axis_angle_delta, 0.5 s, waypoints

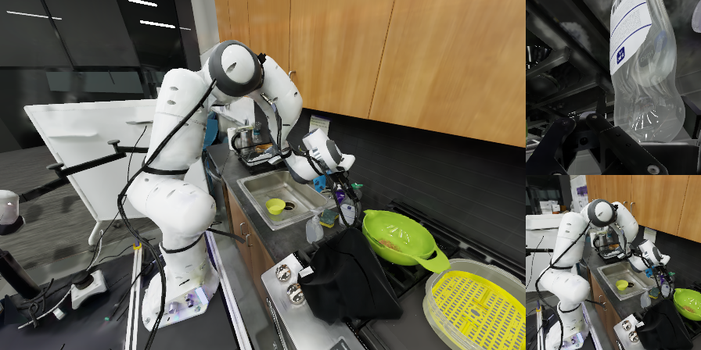R 675 -37 293, 48 -35 -81, 59 81 0, 70. Camera 38 -426 760, 40 78 -47, 88 -48 -4

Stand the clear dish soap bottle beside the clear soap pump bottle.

position: -0.4 0.0 0.4; rotation: 0.12 0.51 -0.85 0.3
